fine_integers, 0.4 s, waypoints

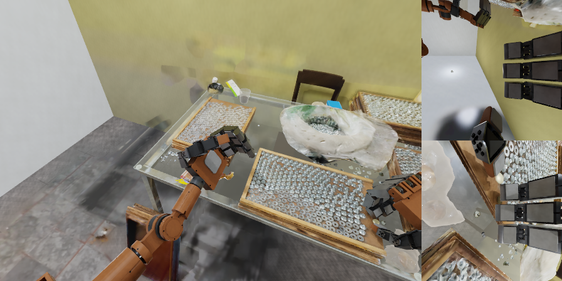R 378 -507 55, 8 5 -100, -90 43 -5, 20, tips -137 -55 128, -124 -86 122, -95 -107 119, -74 -133 107. L 527 -66 256, -45 -56 70, 42 -82 -39, 35, tips -132 62 127, -132 104 125, -107 130 124, -81 152 113. Base. Camera 85 2 649, 74 0 -67, -1 -100 0
37774,-50675,5537,-16289,25721,-44,1967,-13655,-5521,12808,-12374,-8563,12225,-9463,-10690,11901,-7401,-13258,10659,52712,-6603,25627,8339,7484,-26169,3500,-13237,6223,12678,-13151,10387,12470,-10699,12992,12437,-8107,15216,11258,0,0,0

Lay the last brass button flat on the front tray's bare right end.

37788,-50679,5171,-16308,25722,-43,1879,-13597,-5468,12878,-12360,-8564,12274,-9526,-10749,11927,-7383,-13242,10657,52723,-6587,25636,8347,7468,-26185,3390,-13273,6300,12599,-13139,10375,12469,-10757,13049,12442,-8082,15189,11256,0,0,-2
